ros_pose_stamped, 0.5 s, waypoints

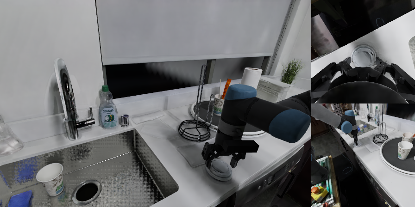R 424 189 31, 0 -1 -100, 34 94 -1, 85. Camera 141 580 459, 84 -36 -41, -38 -92 4
pose: {position: {x: 0.4238, y: 0.1888, z: 0.0312}, orientation: {x: -0.175, y: -0.985, z: 0.003, w: 0.001}}
gripper: {position: 0.0849}

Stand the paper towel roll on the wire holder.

pose: {position: {x: 0.4589, y: 0.1287, z: 0.2123}, orientation: {x: -0.175, y: -0.985, z: 0.002, w: 0.001}}
gripper: {position: 0.0850}
